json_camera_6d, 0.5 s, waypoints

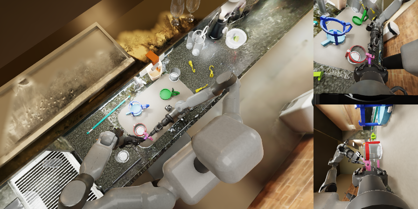R -50 212 1193, -74 64 -20, 0 30 95, 26. L -86 232 1181, 64 10 76, 70 34 -63, 13. Camera 1272, 0 -29 -96
{"right": {"position": [-0.050, 0.212, 1.193], "rotation": [-0.668, -0.708, 0.228, 0.003, 0.304, 0.953], "gripper": 0.026}, "left": {"position": [-0.086, 0.232, 1.181], "rotation": [0.322, -0.935, -0.148, 0.697, 0.340, -0.632], "gripper": 0.013}}

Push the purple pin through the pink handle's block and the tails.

{"right": {"position": [-0.051, 0.213, 1.192], "rotation": [-0.666, -0.710, 0.228, 0.003, 0.303, 0.953], "gripper": 0.039}, "left": {"position": [-0.082, 0.227, 1.182], "rotation": [0.317, -0.934, -0.164, 0.691, 0.346, -0.634], "gripper": 0.026}}
